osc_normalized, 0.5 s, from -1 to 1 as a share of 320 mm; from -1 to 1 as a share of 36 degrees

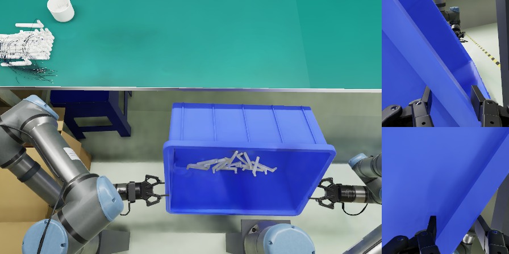R 221 -602 374, 5 98 -17, -98 2 -19, 48. L 223 44 378, 9 -99 -6, -98 -8 -19, 48. Camera 20 -44 1694, 36 -1 -93, 1 -100 2

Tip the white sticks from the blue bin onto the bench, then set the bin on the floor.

[0.025, 0.123, 0.185, 0.002, -0.325, 0.003, 0.46, 0.028, 0.122, 0.185, 0.000, -0.325, 0.002, 0.45]
